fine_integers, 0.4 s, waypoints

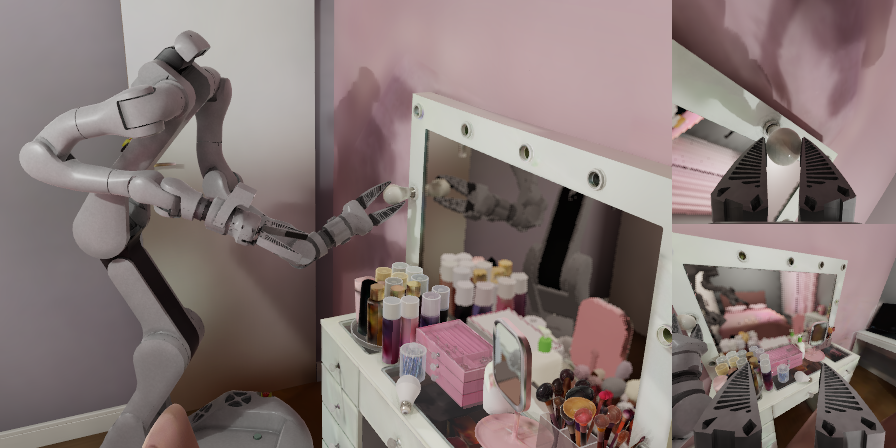R 341 -244 370, 93 4 -37, 3 -100 -3, 119. L 560 146 387, 75 54 38, -60 32 73, 63. Camera 591 -1830 1013, -10 93 -34, 99 10 0
34148,-24405,36977,-25651,-166,-17472,11891,55981,14597,38657,1867,12769,13458,6337

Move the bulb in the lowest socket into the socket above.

34148,-24405,36977,-25651,-166,-17472,11872,56242,14864,38552,1881,12779,13463,5798
